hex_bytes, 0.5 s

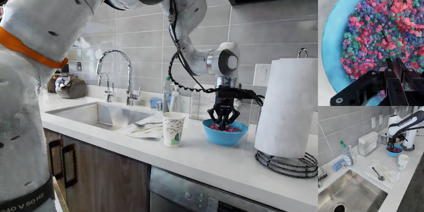R 271 258 723, 0 100 -7, -100 0 4, 11. Camera 294, 1 22 98, 100 -3 0

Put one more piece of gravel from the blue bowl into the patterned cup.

84C82D5347DA789B17FFF
